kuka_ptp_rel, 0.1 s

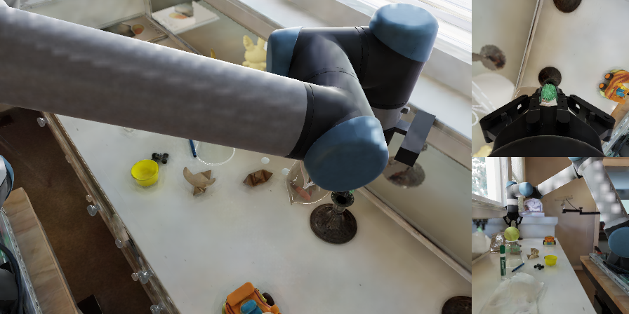R joints -214 -63 81 -108 -90 36, 628 -260 135, 0 0 -100, -94 -35 0, 27. Camera 235 -464 629, 40 55 -74, 81 -59 0

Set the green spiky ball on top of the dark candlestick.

PTP_REL {A1 -0.03, A2 0.13, A3 0.18, A4 -0.30, A5 0.00, A6 -0.03}
GRIP(0.0)
